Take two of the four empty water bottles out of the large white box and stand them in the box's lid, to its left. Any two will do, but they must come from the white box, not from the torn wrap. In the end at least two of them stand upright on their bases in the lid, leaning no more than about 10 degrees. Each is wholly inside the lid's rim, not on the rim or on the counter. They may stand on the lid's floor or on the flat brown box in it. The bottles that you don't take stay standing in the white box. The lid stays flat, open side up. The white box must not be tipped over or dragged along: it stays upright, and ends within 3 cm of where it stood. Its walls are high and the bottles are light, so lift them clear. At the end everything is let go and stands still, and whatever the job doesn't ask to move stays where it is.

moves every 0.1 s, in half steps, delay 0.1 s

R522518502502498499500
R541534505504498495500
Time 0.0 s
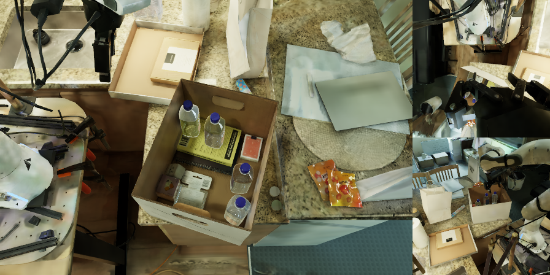C563 R448626355478596480491519598088e352542326

R584570509509494491491
R617598510511492487491
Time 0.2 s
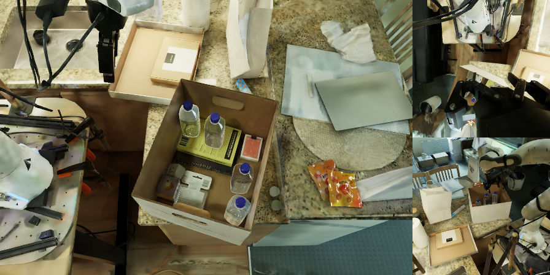C563 R451628356480596481491517598087e354542327

R640620506515488485490
R650630503516486483500
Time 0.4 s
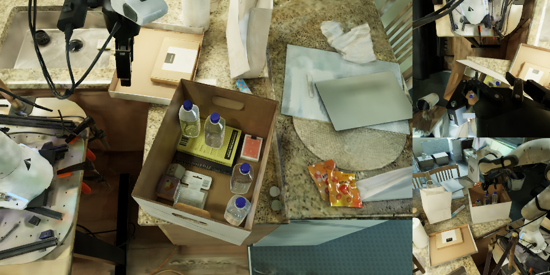C563 R459635358485598484490514598078e360541327

R652632504517486482493
R651632507519484481500
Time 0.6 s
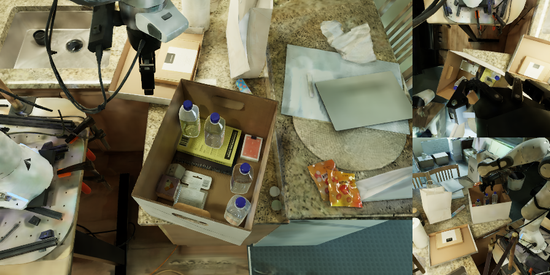C563 R470644359490599489487510599075e369540328

R650632508517486482491
R651632510515486481500
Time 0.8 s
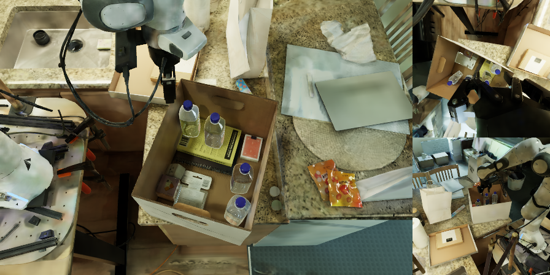C563 R481654360495600494485505599070e380540329

R646632510510488485492
R643634512508490489500
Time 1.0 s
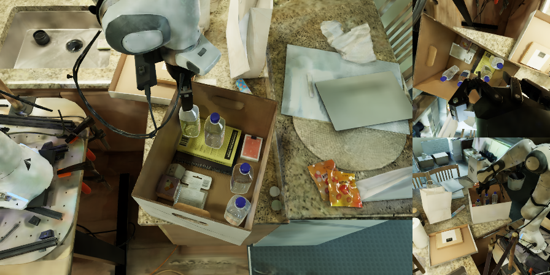C563 R491664361501600498482502598065e390542329

R615616511506492494493
R588598507503494496500
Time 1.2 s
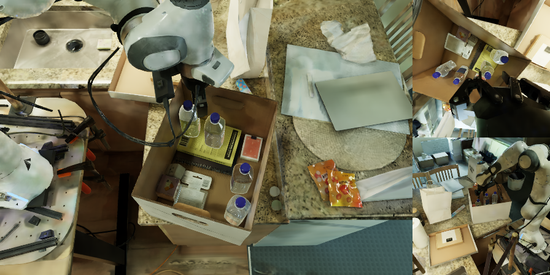C563 R499674361503600500481501598061e401546330

R559560504
R537526501
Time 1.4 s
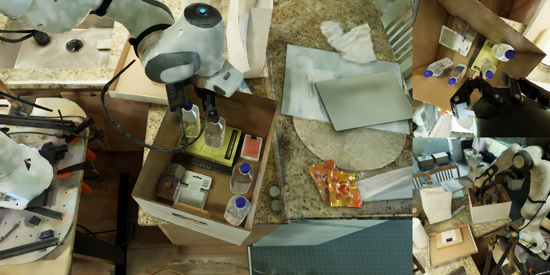C563 R505682362503600501480499598057e410550330

R525502500
R517492498
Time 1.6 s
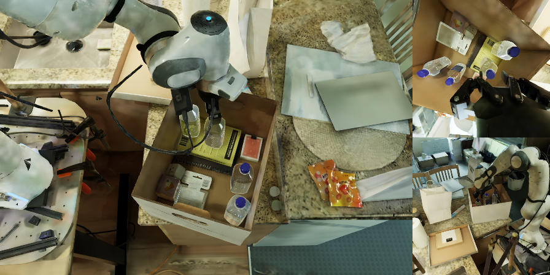C563 R506685363503600501479499598057e413551330

R513490495
R511494494
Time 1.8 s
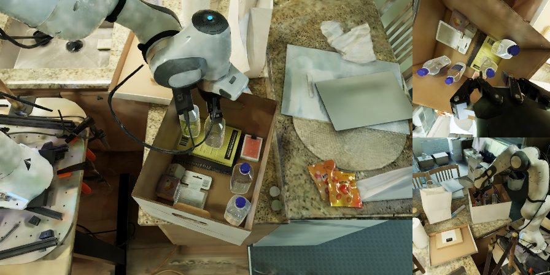C563 R507684363503600502479499598057e414552330

R507496496
R504498495
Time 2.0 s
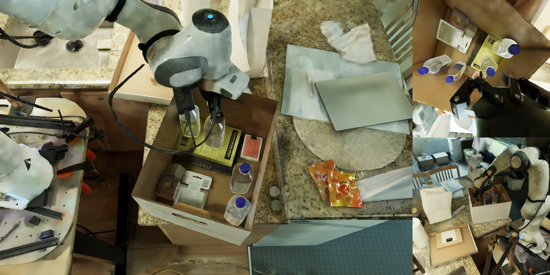C563 R508684363504600501479500598057e414552330

hold
hold
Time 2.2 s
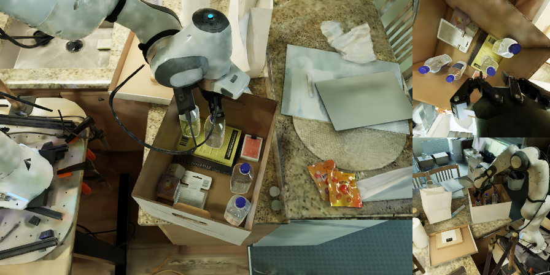C563 R508684362504600501478500598057e414552330

hold
hold
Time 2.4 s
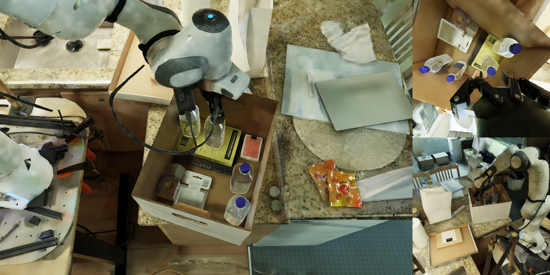C563 R509684362504600501478500598057e414552330

hold
R499510503500496500500
R501520506500490500500
R502536508501482502500
R504550512501476502500
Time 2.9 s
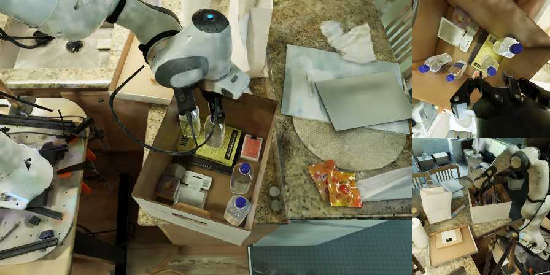C563 R509685362505600500476501597057e414552330

R504550512501478502500
R505544509501484502500
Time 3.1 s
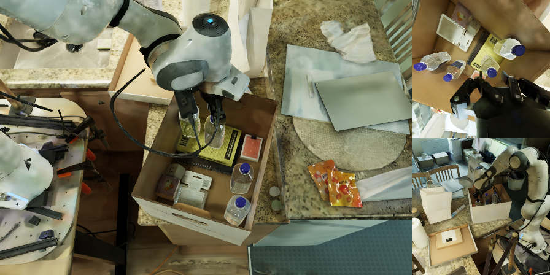C563 R509688362504600501471501596057e416553330

R505530509501490502500
R507518508503494501500
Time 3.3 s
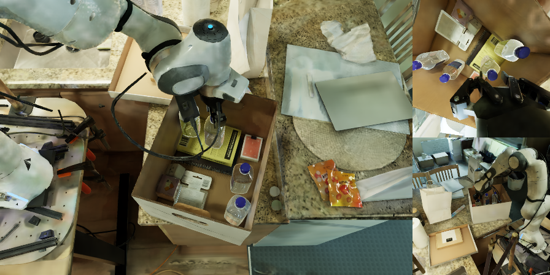C563 R508691363504600501468501595057e418554330

R506508506
R506506506
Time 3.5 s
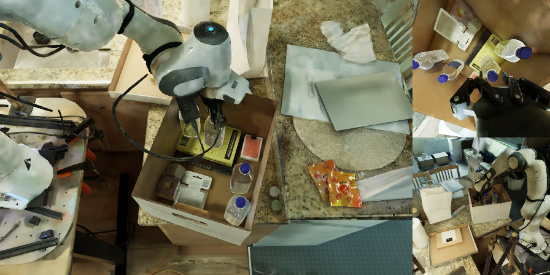C563 R509692363504600501467501594057e419555330

R505504504
R503504505
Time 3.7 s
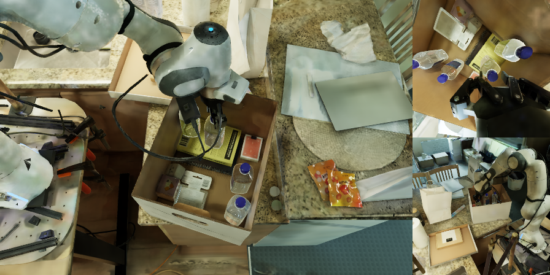C563 R509692363504600501467501594057e419555330

R503504505501498502460
R502504504501498502460
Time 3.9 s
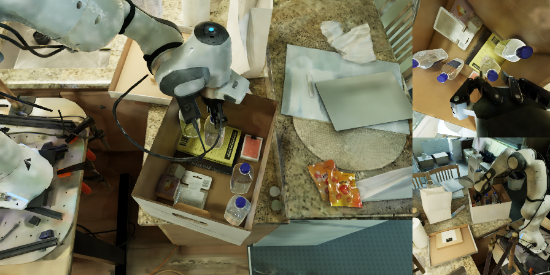C563 R509692363504600501466500594055e419555330

R501504502500500500460
R500502500500500500460
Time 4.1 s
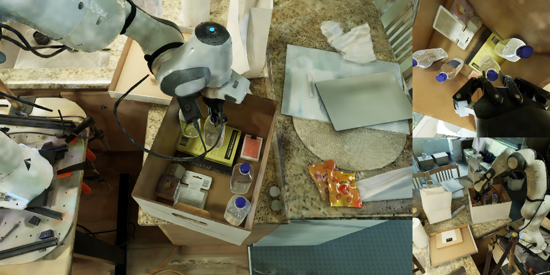C563 R509693363504600501466500594038e419556330

R498500501500500500468
R497500499500500500470
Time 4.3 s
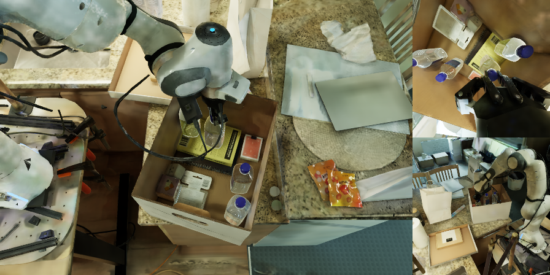C563 R510693363504600501466500594030e420556330

R497500499500500500470
R497472499500500500470
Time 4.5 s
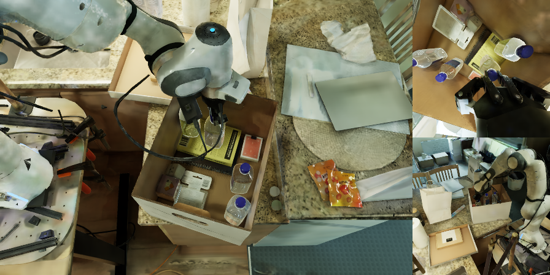C563 R510693364504600501466500594030e420556330

R497446499
R497388499
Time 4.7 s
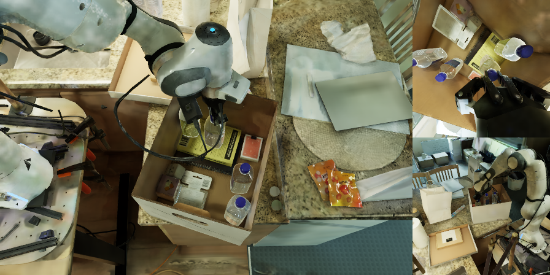C563 R510692364504600502466500594030e419555330

R493338495
R486298496
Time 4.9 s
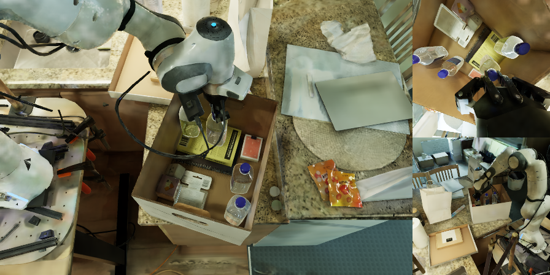C563 R511687364505600502465500594030e417554330

R480282497
R476280497
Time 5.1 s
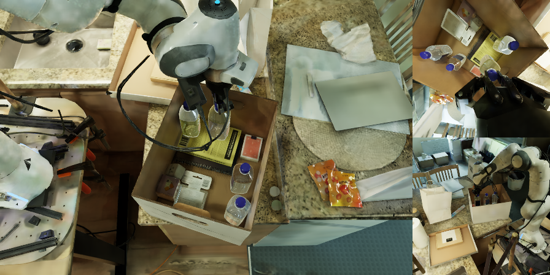C563 R513673364505600501465501594030e410550329

R474288498
R472296504
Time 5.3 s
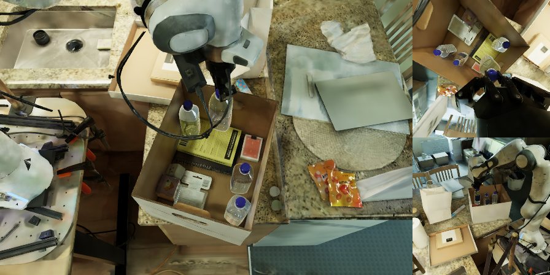C563 R512656364506600501465501594030e403546329

R472302511
R464326551
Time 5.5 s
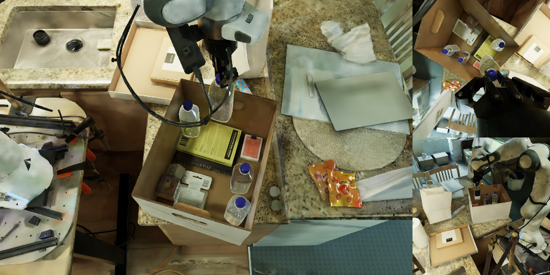C563 R512641363506600500466502594030e397544329

R454348588
R441390634503502505490
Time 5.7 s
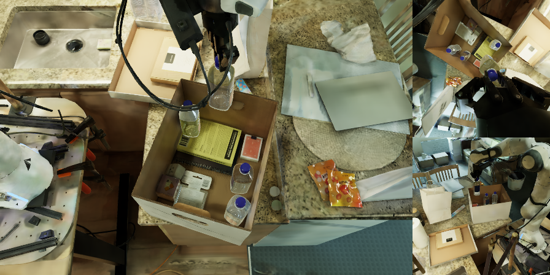C563 R510628366506600500465502594030e393543329

R432424664503504505490
R427458680503504505490
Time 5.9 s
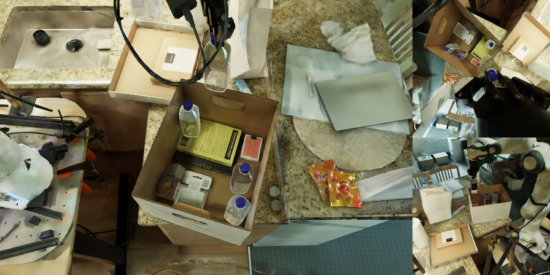C563 R507619376506600501464502593030e391543331

R428478682501506506490
R435496678499506507490
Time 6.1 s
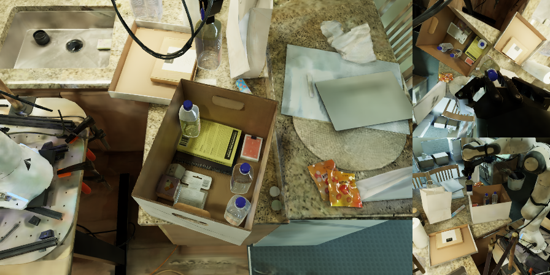C563 R501616391506600502463500593030e391543333

R442508675498506505490
R448522673497506504490
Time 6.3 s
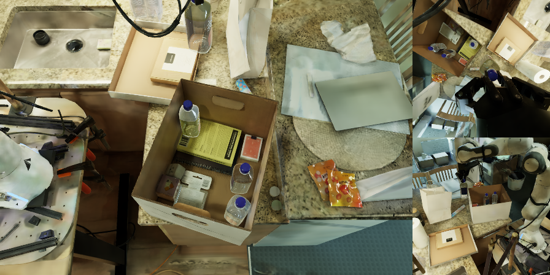C563 R496616405506600503463499593030e393543335

R450530672497506504490
R451546670496506505490
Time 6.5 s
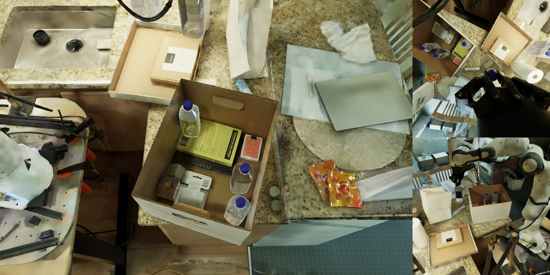C563 R491618419505600503463499593030e396545338

R453558669497506504490
R456580662496508502490
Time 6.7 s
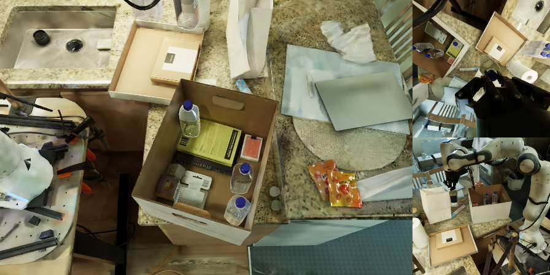C563 R487621432505600503463499593030e401548342

R460594658496508502490
R468616647498506501490
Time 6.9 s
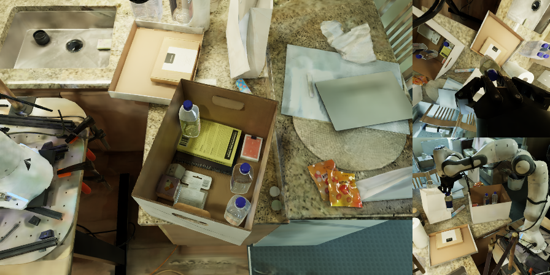C563 R482627443504600502463500593030e405552347

R472632638
R478650619
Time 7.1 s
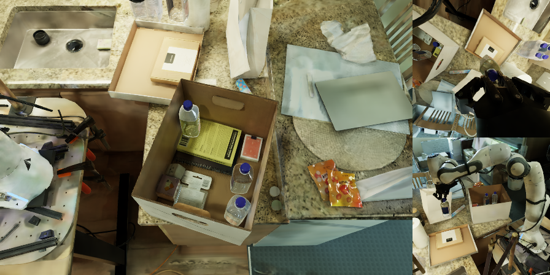C563 R479636454504600501463500593030e410556353

R484660604499506498490
R488670584499506498490
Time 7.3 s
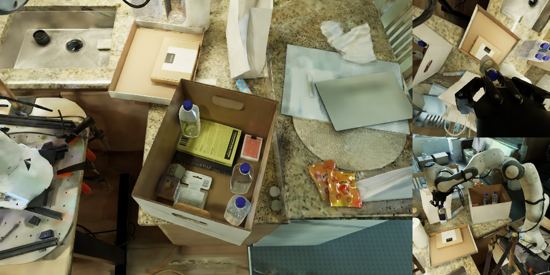C563 R476648462503600502463499593030e414562359

R492676570499506498490
R496678552498506496490
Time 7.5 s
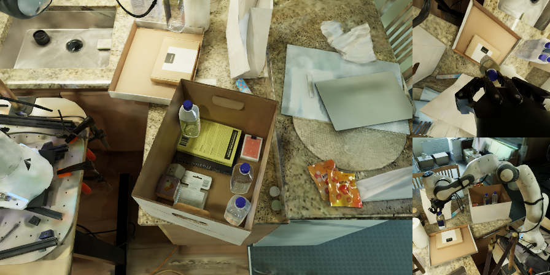C563 R474662468502600502464499593030e418568364

R500676538500506496490
R503642526500506496490
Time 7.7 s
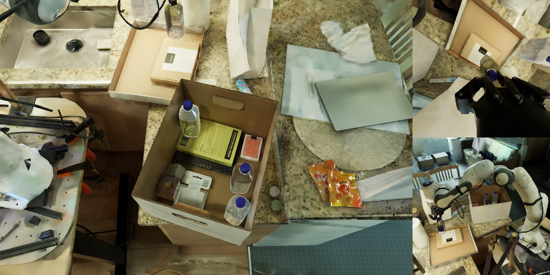C563 R474676471502600502464499593030e420575368

R505610518500504496490
R507566512499504494490
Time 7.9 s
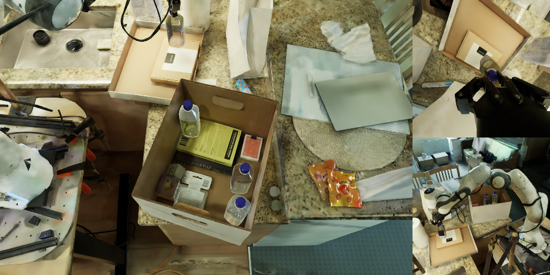C563 R473688473501600502464499593030e423580371

R506536511499504494490
R505516509496504493490
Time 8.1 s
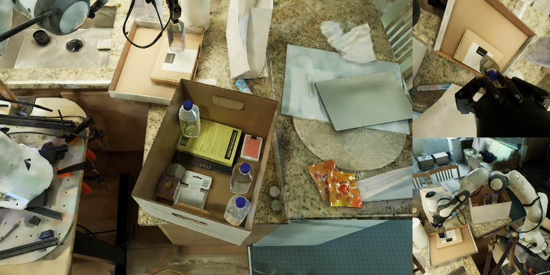C563 R474694473501600502464498593030e424583372

R502508508496504493490
R501506506496504493490
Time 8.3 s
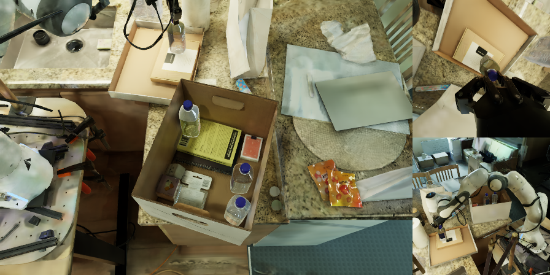C563 R474696473501600502464498593030e424584372

R502506504497504495490
R502504504497504495490
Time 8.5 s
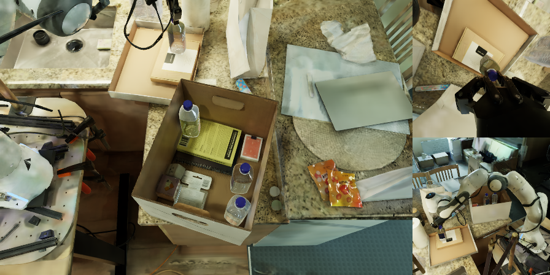C563 R474696474501600502464498593030e424585373

R504502503497504495490
R502502504497504495490
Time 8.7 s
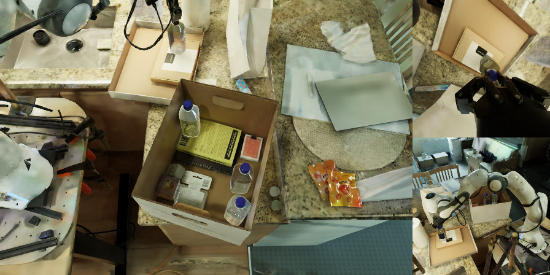C563 R474696474501600502464498593030e424585373

R502502504497504495490
R499502503497504495490
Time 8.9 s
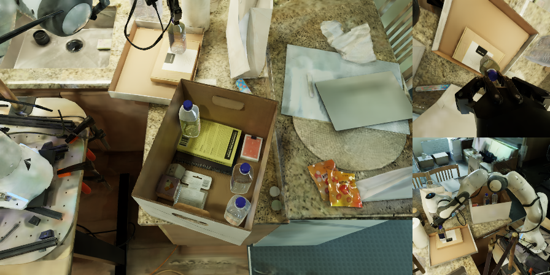C563 R474696474502600502465499594030e424585373

hold
hold
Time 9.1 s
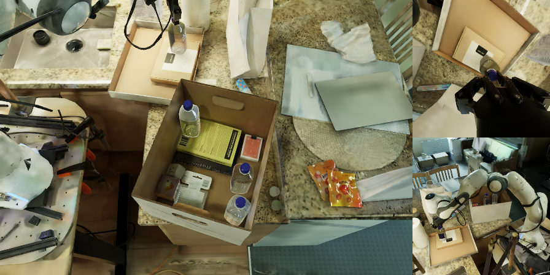C563 R474697474503600501466500594030e423585374

hold
R503498496
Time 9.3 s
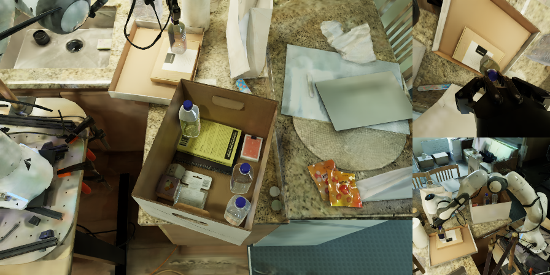C563 R474697474504600501466500594030e423585374

hold
hold
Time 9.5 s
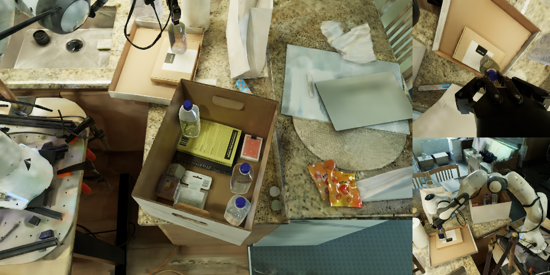C563 R474697474504600501466501594030e423585374

hold
hold
R499498498500500500527
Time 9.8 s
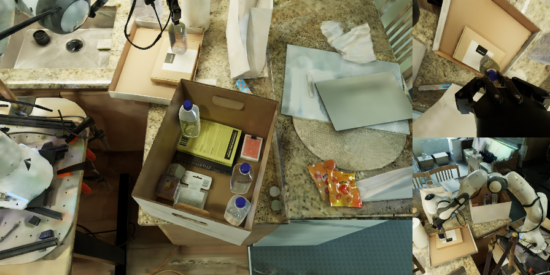C563 R474697474504600501466501594030e423585374

R499498498500500500528
R499496498500500500528
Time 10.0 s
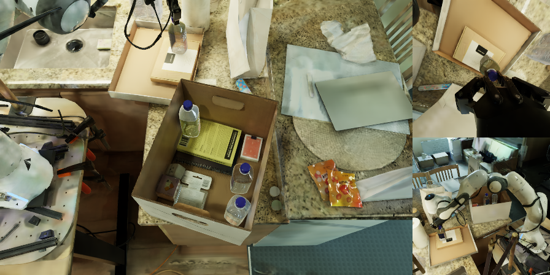C563 R474697474504600501466501594035e423585374

R499494498500500500518
R499470498500500500508
